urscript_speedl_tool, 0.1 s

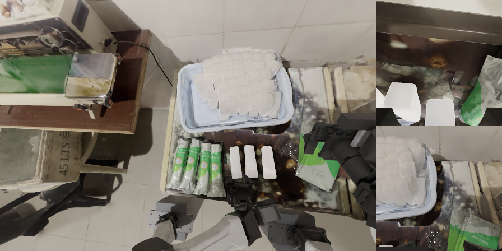R 303 547 84, 7 67 74, 100 -1 -8, 74. L 71 705 -23, 0 89 46, -100 2 -4, 37. Camera 764, -17 95 25, 98 18 0

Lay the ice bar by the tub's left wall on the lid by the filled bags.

speedl(in_tool([0.000, 0.000, 0.000, 0.00, 0.00, 0.00]), a=5) # right
rq_move(0) # right
speedl(in_tool([0.006, 0.001, 0.024, -0.02, 0.00, 0.03]), a=5) # left
rq_move(255) # left
